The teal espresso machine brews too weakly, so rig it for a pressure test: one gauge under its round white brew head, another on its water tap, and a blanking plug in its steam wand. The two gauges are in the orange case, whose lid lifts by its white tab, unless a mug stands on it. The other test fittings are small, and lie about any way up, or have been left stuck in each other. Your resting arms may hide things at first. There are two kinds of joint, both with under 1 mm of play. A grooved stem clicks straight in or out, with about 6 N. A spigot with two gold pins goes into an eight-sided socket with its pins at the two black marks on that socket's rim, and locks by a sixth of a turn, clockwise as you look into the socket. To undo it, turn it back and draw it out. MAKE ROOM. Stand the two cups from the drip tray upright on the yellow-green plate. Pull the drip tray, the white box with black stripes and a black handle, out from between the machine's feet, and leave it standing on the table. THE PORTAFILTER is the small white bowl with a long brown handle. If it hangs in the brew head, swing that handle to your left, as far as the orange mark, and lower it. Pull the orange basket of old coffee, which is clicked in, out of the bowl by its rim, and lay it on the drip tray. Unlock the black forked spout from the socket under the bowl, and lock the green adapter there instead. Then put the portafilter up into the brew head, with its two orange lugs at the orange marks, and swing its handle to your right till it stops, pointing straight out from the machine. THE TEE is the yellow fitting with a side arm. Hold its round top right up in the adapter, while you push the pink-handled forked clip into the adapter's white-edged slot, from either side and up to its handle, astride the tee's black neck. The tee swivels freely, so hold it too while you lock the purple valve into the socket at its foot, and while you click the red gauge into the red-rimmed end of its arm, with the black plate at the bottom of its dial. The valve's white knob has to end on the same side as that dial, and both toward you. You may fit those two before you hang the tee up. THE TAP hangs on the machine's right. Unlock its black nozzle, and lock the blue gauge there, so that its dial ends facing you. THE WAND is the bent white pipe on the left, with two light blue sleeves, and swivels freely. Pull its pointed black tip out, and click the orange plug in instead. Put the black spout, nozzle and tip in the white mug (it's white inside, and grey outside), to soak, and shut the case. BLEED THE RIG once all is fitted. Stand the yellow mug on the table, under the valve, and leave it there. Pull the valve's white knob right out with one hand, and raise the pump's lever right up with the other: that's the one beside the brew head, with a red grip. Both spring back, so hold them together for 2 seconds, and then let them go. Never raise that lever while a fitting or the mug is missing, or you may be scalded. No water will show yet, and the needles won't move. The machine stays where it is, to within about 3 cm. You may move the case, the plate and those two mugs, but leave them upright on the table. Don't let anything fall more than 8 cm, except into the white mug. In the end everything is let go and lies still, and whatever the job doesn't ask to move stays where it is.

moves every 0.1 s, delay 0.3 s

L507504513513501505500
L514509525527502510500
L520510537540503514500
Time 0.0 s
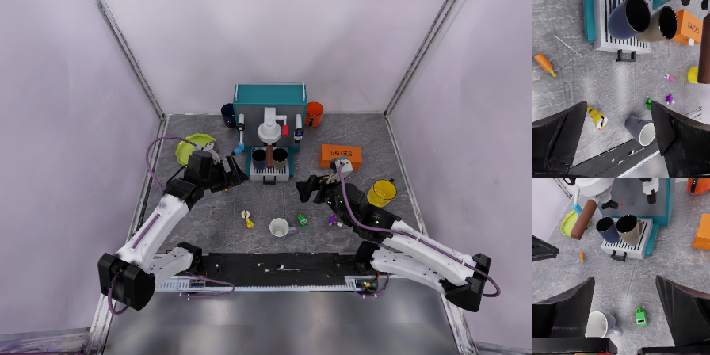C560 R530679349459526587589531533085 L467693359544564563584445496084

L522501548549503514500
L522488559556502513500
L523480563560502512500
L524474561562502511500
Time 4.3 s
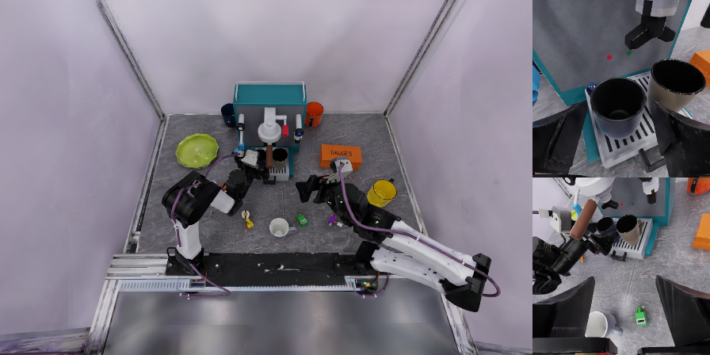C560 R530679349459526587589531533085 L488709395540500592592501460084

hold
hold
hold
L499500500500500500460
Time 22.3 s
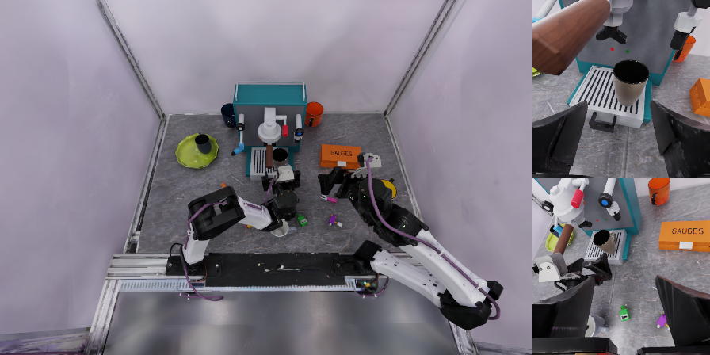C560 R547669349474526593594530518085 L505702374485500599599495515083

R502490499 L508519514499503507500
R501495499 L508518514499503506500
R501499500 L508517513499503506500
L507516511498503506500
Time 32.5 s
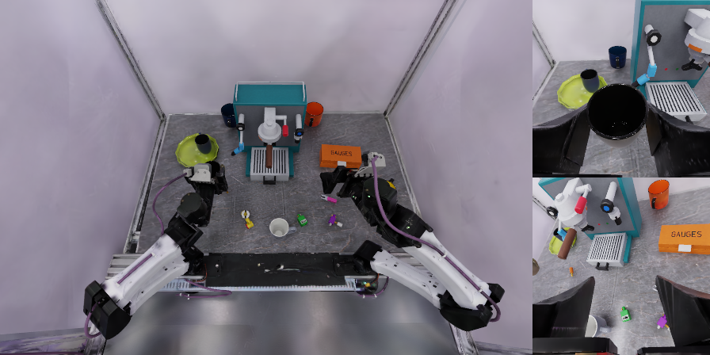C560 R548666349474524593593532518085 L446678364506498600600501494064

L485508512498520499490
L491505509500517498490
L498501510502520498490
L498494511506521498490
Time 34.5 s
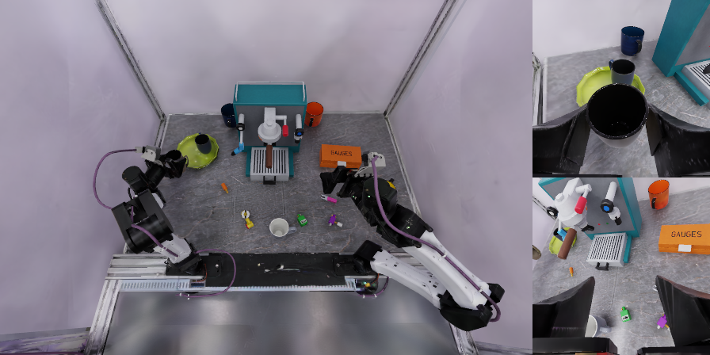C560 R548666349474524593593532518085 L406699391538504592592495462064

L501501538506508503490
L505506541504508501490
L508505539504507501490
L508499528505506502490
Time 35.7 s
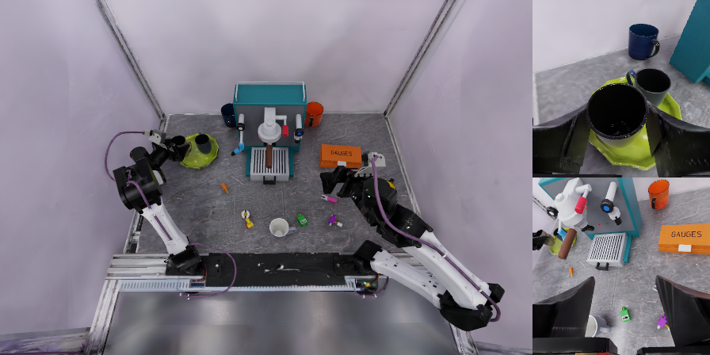C560 R548666349474524593593532518085 L404711417549503587587497451064

L504498507504501501490
L504497508505502501490
L503498508504502501490
L503496507504501501490
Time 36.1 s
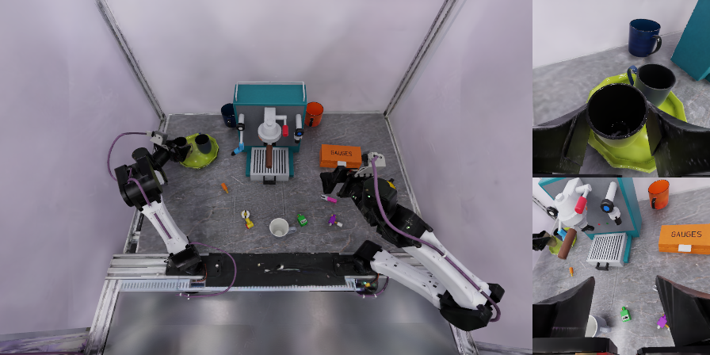C560 R548666349474524593593532518085 L404714418549503587587496451064

L504492506504501501490
L504490505504501501490
L504490504504501501490
L504490504503501501490
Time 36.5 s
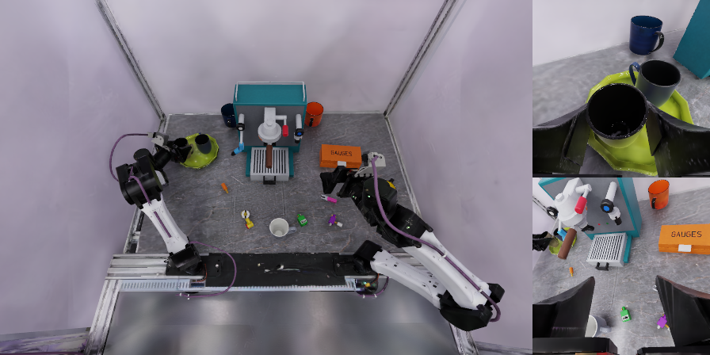C560 R548666349474524593593532518085 L404717419549503587587496451064

L504491504503501501490
L503492504
L501492503
L500495502
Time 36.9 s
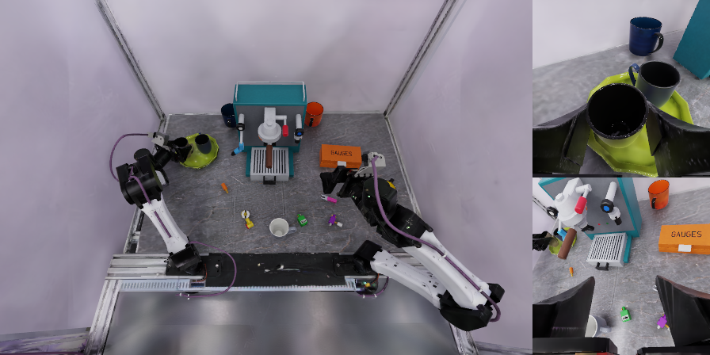C560 R548666349474524593593532518085 L404716419550502587587497451064

L499498500
hold
L500502500
L500505500
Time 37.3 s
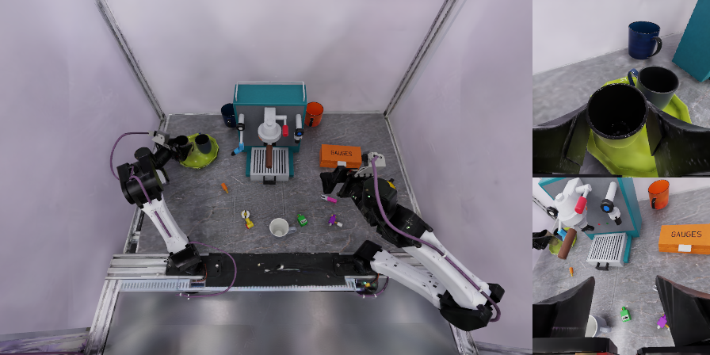C560 R548666349474524593593532518085 L405715420550501586586499450064

L500507500
L500511500
L500514499
L500515499
L500514499
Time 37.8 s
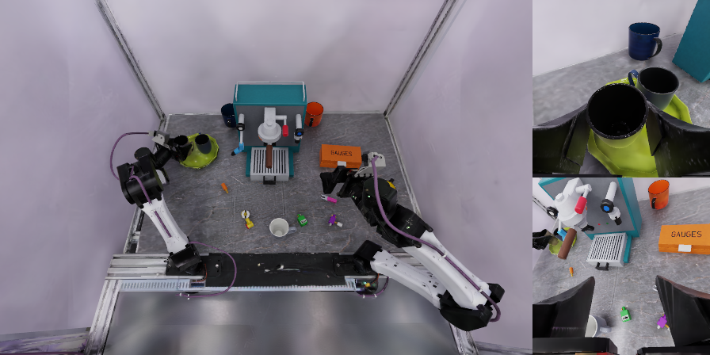C560 R548666349474524593593532518085 L405714420550500586586500450064

L500514499
L500513499
L500511499
L500511499
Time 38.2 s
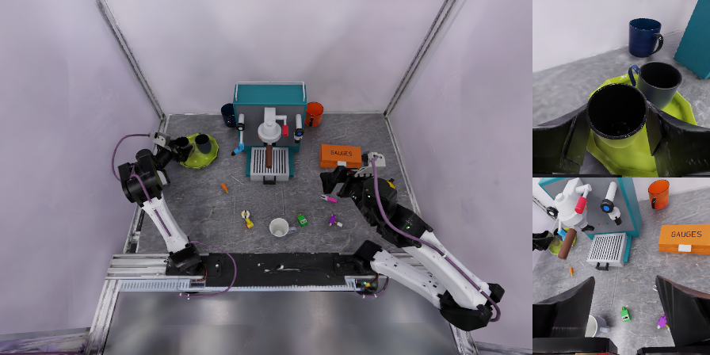C560 R548666349474524593593532518085 L405717421550500587587500450064

L500511499497500498490
L500511499497500498490
L500511498497500498490
L501511498496500498490
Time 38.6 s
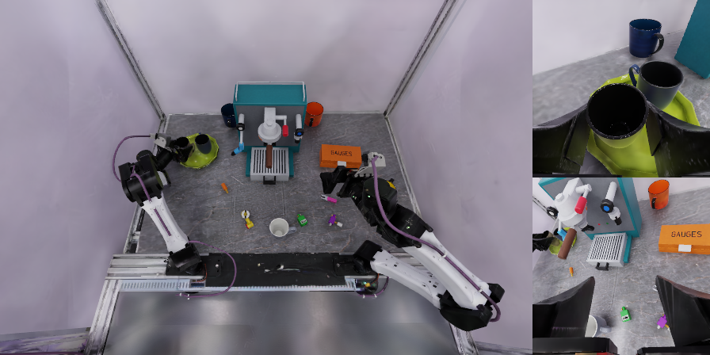C560 R548666349474524593593532518085 L405717421550499586587501450064

L501511497496500498490
L500500500500500500490
hold
hold
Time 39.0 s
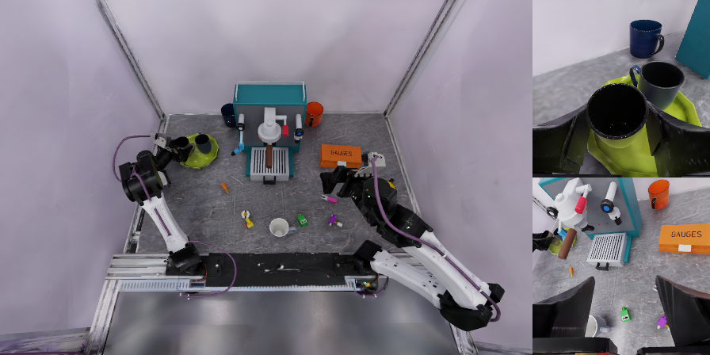C560 R548666349474524593593532518085 L404717421550498586587502450064

hold
L500500500500500500520
L500500500500500500520
L500500500500500500520
hold
L500496500
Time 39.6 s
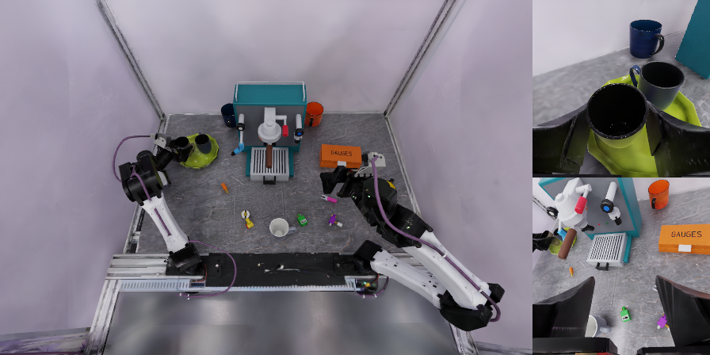C560 R548666349474524593593532518085 L405718421550498586587502450072

L500496500
L500496500
L500496500
L500496500
L500496500
L500496500
L500496500
L500497500
L500497500
L500497500
L500497500
L500497500
L500497500
L500497500
L500497500
L500497500
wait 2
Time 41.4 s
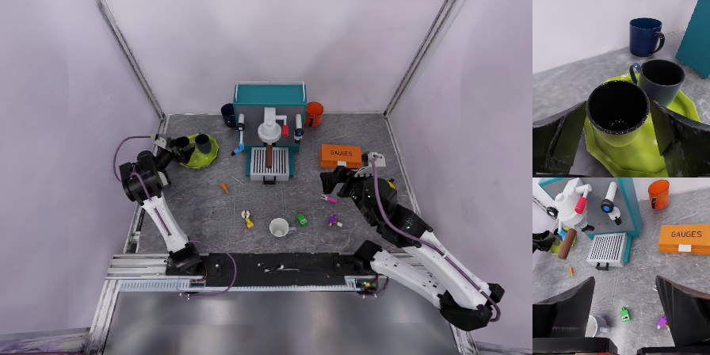C560 R548666349474524593593532518085 L405718421550498586587501450083

hold
hold
hold
R493507521503491498460 L495496491
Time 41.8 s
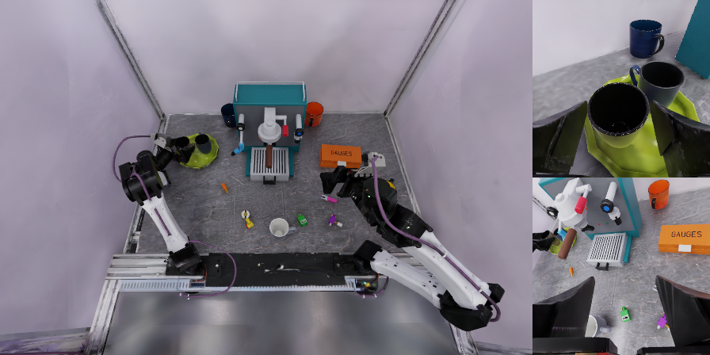C560 R548666349474524593593532518085 L405717421550498586587502450083

R486514542507482496460 L491490482
R479522560510473495467 L487485474
R465525564513462493494 L483483470
R454518561517454495500 L484486471
R452509558522450498500 L489492472497502499500
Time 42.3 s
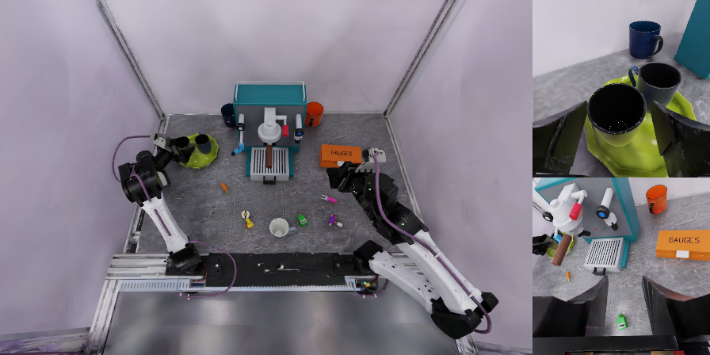C560 R551669357474523594593530519045 L404715419550498587587502450083

R456503555527450500500 L496500479496503498500
R461501553530450501500 L501506486496503497500
R465496552534450502500 L502510492496503497500
R469490553538449503500 L503513494496503497500
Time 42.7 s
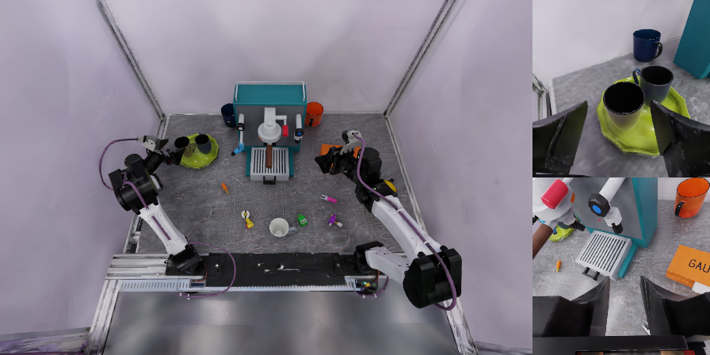C560 R543685379446525580584526548041 L398708412548496588588505452083

R477483533533462503500 L502512494496502497500
R485479510525474502500 L501512495496502498500
R490475492517485501500 L500512495496501498500
R493474492513491500500 L500510497497501498500
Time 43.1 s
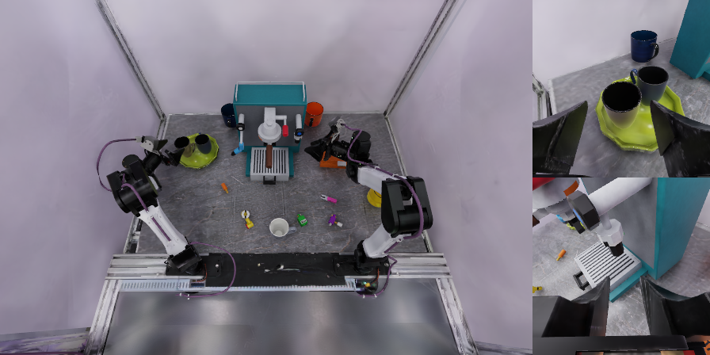C560 R535696402414508551551515584041 L398707411549496587587505451083

R495480496508495500500 L500509498
R497483498506497500500 L500507500
R498485499504498500500 L500507500
R499489499503499500500 L500505500
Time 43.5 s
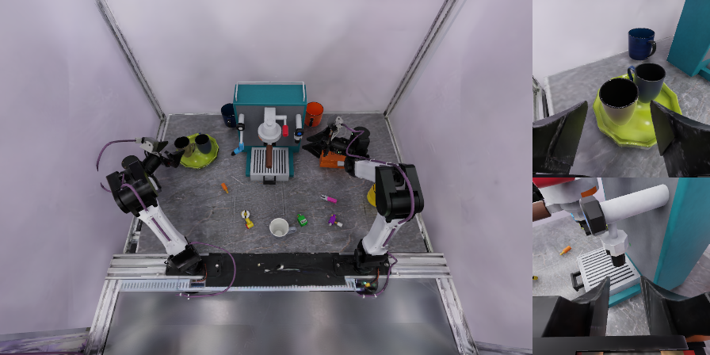C560 R533693401409502542542507590041 L398708409550497586586503450083

R500495500 L500503500
L500500500
R501504501 L500500500
R500504501
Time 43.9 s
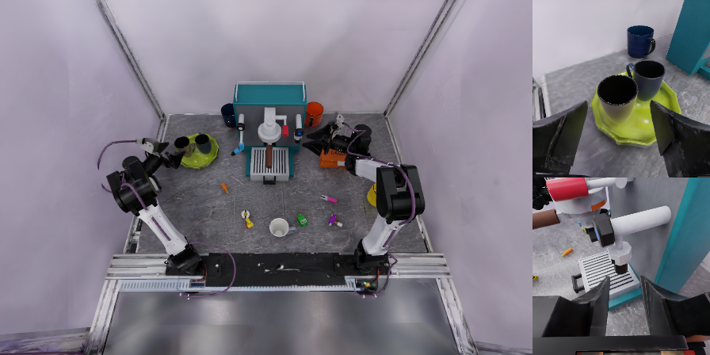C560 R533688400408499540540501592041 L399709409551498586586502449083

R500504501
R500504501
R501504501
R501504501
R500504501
R500504501
R500503501
R500503501
R500503500
R500502500
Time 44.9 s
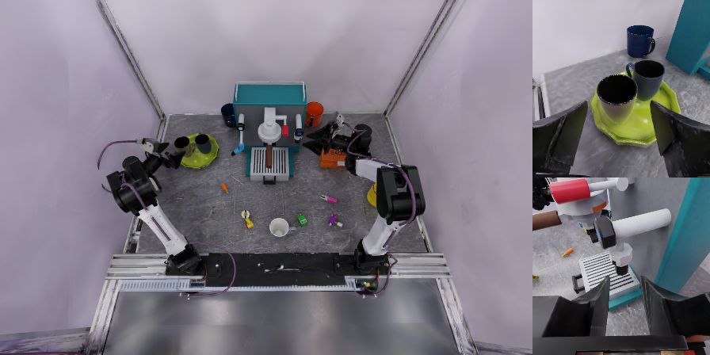C560 R533688400408499540540502592041 L399709409551498586586501449083

R500502500
R500502500
R500502500
R493506503
R488509505501500500500
R484511507
R482509507
R487501505504500501500
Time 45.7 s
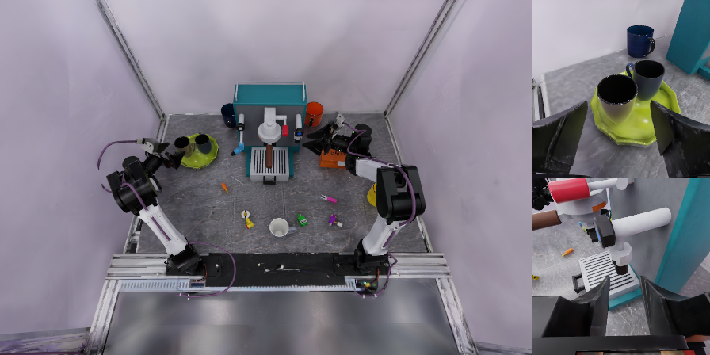C560 R532689400408500540540503592041 L399709409551498586586501449083

R490497505505501501500
R490496505505501501500
R489499505504500501500
R487501505504499501500
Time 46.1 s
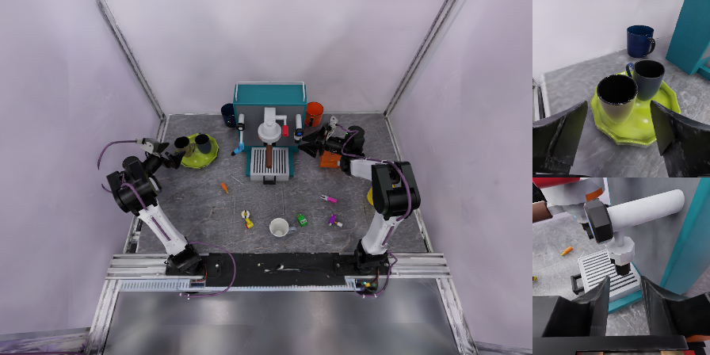C560 R529694401408501540540505592041 L399709409551498586586501449083

R488501505504499501500
R489499505504500501500
R492496503504500501500
R493494502503500501500
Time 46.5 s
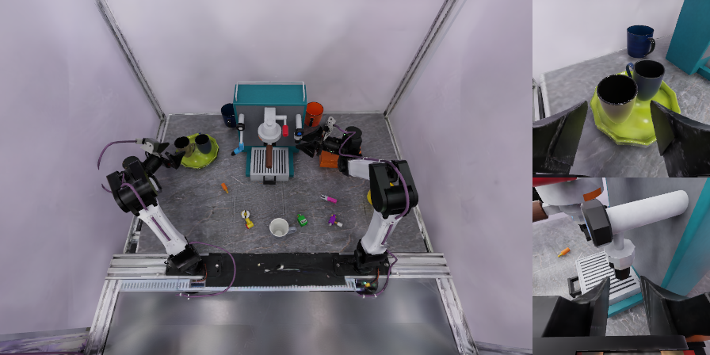C560 R527695403408501540540504591041 L399709409551498586586501449083

R495494502503500501500
R495494502503499501500
R495494501503499501500
R495494501503499501500
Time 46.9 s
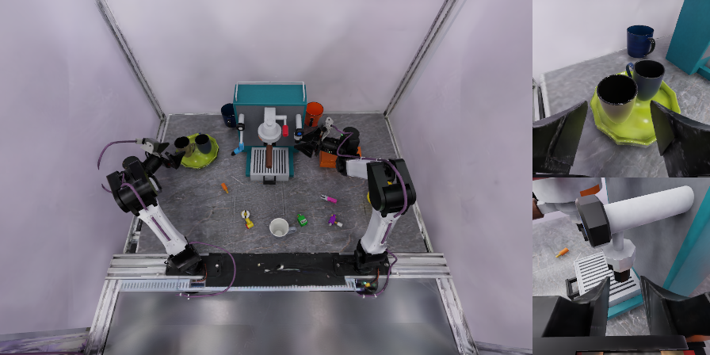C560 R526696403409500541541503591041 L399709409551498586586501449083

R496496500
R497498500
hold
hold
